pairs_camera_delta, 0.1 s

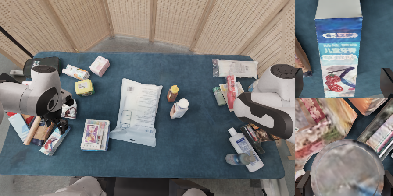R 492 73 755, 24 47 85, -45 83 -34, 60. L -434 144 748, -24 75 62, 89 43 -17, 72. Camera 843, 1 -36 -93

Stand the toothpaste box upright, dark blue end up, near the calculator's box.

R: position x=+0 y=-2 z=+1 rotation rx=+0.3 ry=+0.0 rz=-0.1 grip=-40 | L: position x=-3 y=+1 z=-2 rotation rx=+0.1 ry=-0.8 rz=-0.2 grip=-1
